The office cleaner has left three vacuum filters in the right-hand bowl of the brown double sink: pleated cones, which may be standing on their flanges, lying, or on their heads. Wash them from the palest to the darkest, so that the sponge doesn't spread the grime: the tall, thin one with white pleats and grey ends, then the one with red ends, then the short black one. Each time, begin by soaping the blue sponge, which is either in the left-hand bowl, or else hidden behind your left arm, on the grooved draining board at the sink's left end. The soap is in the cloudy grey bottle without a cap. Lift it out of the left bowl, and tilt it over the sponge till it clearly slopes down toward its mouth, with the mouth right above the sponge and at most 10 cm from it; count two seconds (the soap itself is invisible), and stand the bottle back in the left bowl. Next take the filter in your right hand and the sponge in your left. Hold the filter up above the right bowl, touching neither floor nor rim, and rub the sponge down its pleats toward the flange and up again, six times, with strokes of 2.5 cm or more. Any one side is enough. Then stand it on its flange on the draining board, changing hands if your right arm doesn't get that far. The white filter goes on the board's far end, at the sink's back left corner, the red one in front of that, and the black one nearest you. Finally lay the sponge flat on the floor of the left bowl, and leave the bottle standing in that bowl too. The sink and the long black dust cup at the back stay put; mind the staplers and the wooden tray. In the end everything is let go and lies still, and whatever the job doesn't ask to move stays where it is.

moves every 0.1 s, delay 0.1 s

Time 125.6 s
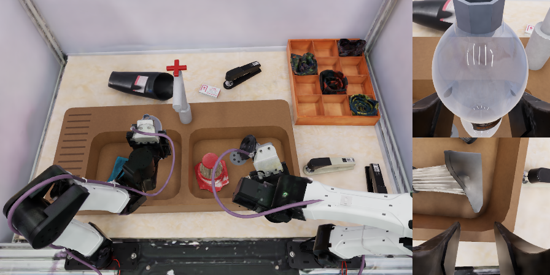C560 R533718336513569572593467515042 L447712380498510600600500502056

L500502499
L499502500
L500502500
hold
L501502499
L500502500
L500502500
hold
L501502499
L501502500499501501529
L500502500499501501529
L500501500500501501524
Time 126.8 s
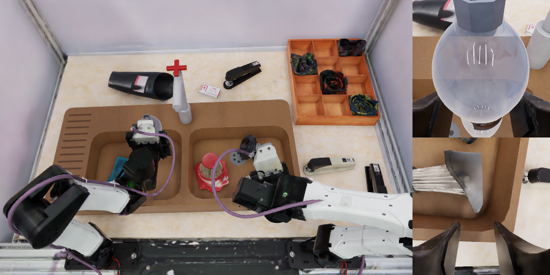C560 R533718336513569572593467515042 L446714380497511599600502502070

L503494501502501498500
L504490503504501496500
L504490503504501496500
L504490503504501496500
L501498489500500499500
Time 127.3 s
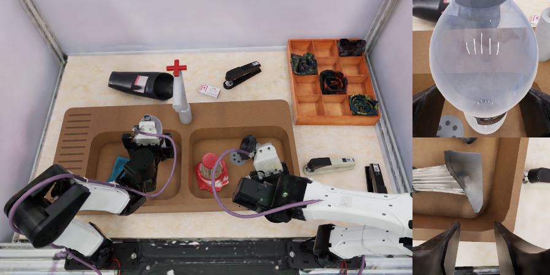C560 R533718336513569572593467515042 L446715379497512599600504502083

L497507476496498503500
L492515464492497506500
L491514470493496506500
L487516467490498506500
L485519463487500507500
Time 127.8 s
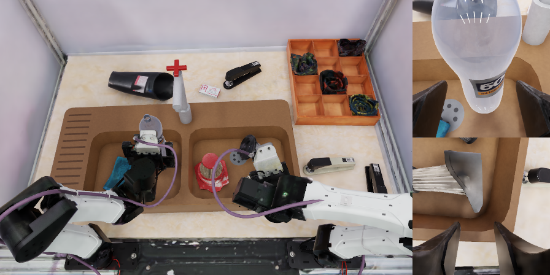C560 R533718336513569572593467515042 L446716371498516599600507501083

L485521455485504508500
L482520460480506506500
L475527467474507507500
L471531472470509508500
L472529474468510507500
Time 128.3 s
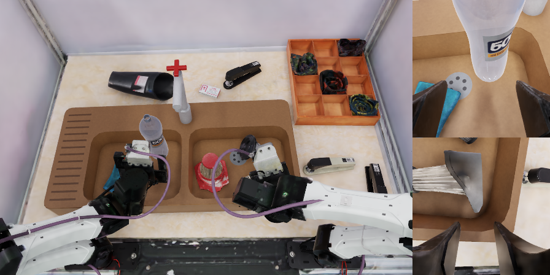C560 R533718336513569572593467515042 L440718360504531595599508493083

L478523474469512505500
L481520473469514504500
L482519473470515504500
L481517473471516504500
L482514474473516504500
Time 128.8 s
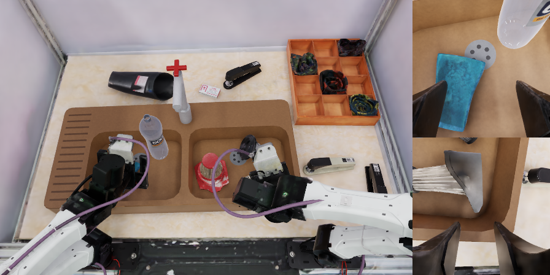C560 R533718336513569572593467515042 L430722355508555583599507485083

L482513475474515503500
R496503509494501497500 L482511479475514503500
R491505517488502494500 L481510482476513503500
R492511522489502495500 L482512489478511502500
R492513522493501499500 L486514494482510502500
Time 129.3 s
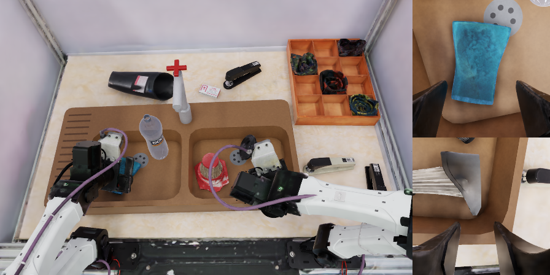C560 R533719339518571568592463514042 L418727351510578562597506477083

R496513514497498503500 L492511496487508501500
R498510509499498503500 L500510499493507500500
R501511505 L504505503498505499500
R501510503 L505505507500504498500
R502509502 L505507508500502498500
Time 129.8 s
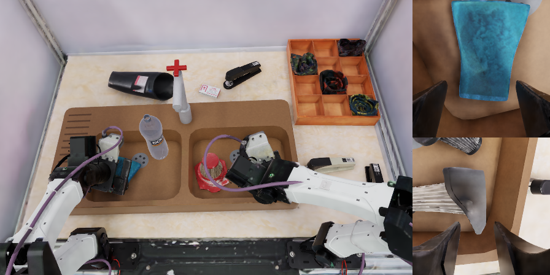C560 R532722344519573565592463515042 L415733349511587548595504470083

R503509502 L505507507
R503509501 L505508505
R504509501 L505509503
R503508501498500501500 L505510502499501498500
R503508500 L505508502
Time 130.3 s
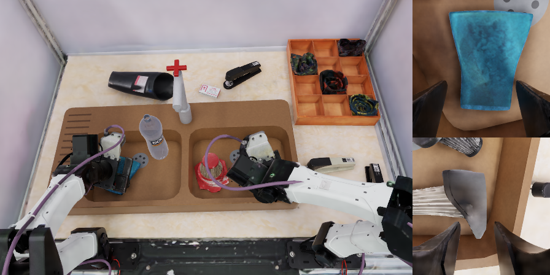C560 R532723344519573565591463516042 L415736352512586549595504470083

R502507500 L504506501
R502506499 L503504500
R502506499 L503502499
R503506499 L503502498
R503506499 L503502498
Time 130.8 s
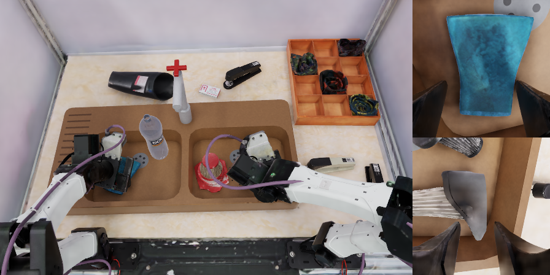C560 R532724345519574565592463516042 L415737353513586549595503470083

R501503499 L503502497
L503502497
R498499501 L503502497
R499499501 L503502497
L503501497
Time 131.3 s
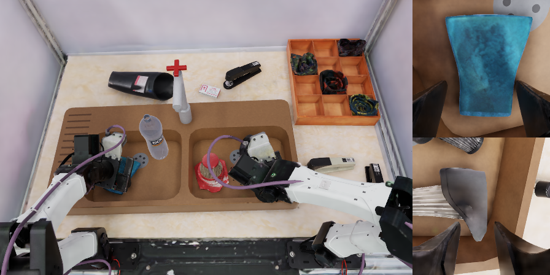C560 R533725344518575564592464516042 L416737353513586549595503469083

L502501497
L501501497
L501501497
L500501498
L500501498
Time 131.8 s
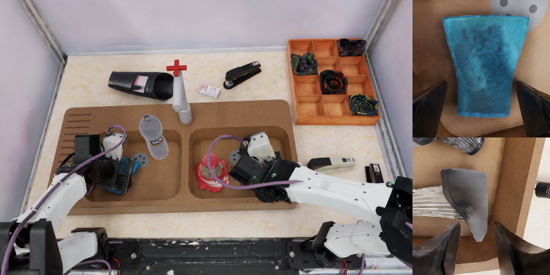C560 R533725345518575564592464516042 L416738353514586549595503469083

L500501498
L500501498
L500501498
L500501498
L500501498
L500501498
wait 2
R500499500500500499460 L500501498499500501460
R500499500500500499460 L500501498499500501460
R500499500500500499471 L499501499499500501460
R500499500500500499477 L498501499499499501460
R500499500500500499477 L498501499499500501460
